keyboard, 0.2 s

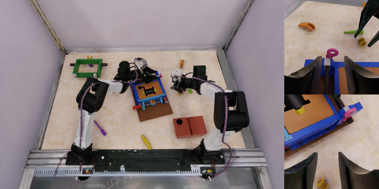R 151 859 554, -79 46 40, 29 -28 91, 36. L 51 830 610, 97 0 25, 25 -4 -97, 39. Camera 945, -3 87 49, 100 3 0

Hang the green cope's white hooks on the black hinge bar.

-
